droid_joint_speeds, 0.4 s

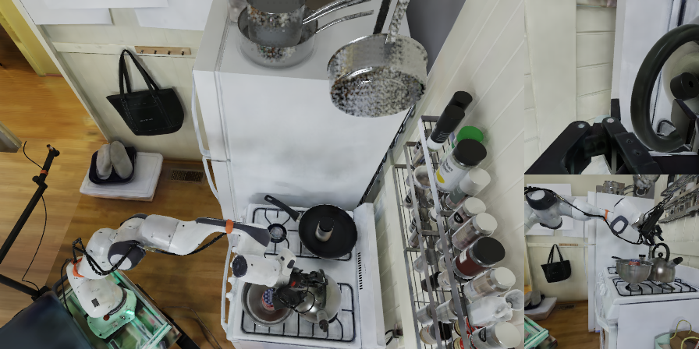R joints -10 36 -50 -85 58 159 -128, 551 -665 258, 53 -62 -57, -37 43 -82, 49. Camera 163 -715 1517, 41 34 -85, 65 -76 0

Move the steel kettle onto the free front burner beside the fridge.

[0.00, 0.01, -0.01, 0.01, 0.03, 0.01, -0.02, 0.84]
